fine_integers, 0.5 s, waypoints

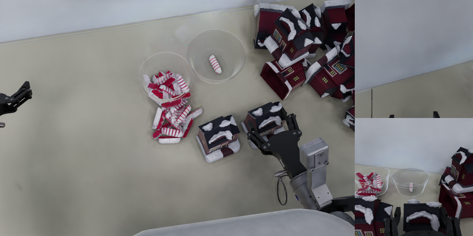R 335 -202 94, 96 22 -17, 22 -97 0, 70. L 467 318 186, 80 -23 -56, -28 -96 -1, 70. Camera 112 36 855, 32 -6 -94, -17 -98 0
33474,-20215,9425,-22866,-2611,-19214,6990,46680,31828,18582,26419,-3833,14039,7040

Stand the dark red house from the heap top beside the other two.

30074,-21825,12772,-22023,-3786,-19306,7040,46680,31827,18582,26419,-3833,14039,7040
